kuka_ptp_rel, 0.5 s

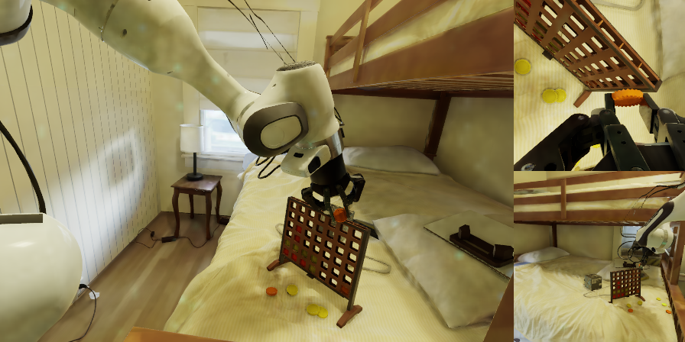R joints 72 29 -88 -132 45 154 110, 583 -193 382, 38 -25 -89, 34 -85 39, 30. Camera 30 -280 641, 83 47 -30, 51 -86 5

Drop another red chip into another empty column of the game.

PTP_REL {A1 -4.91, A2 -0.74, A3 6.37, A4 1.36, A5 11.65, A6 5.17, A7 9.35}
GRIP(0.0)
